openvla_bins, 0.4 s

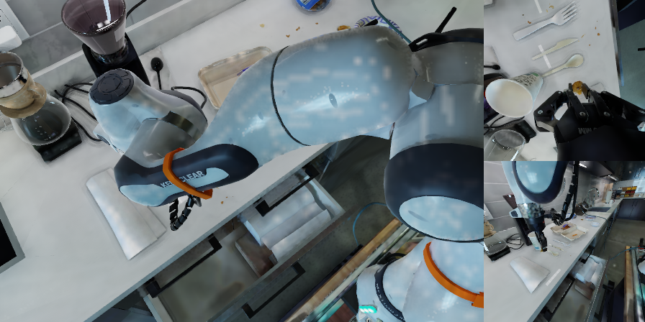R -193 43 821, 0 45 89, 27 86 -43, 27. Camera 836, 0 -45 -89

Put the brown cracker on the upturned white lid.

148 116 129 128 128 128 81
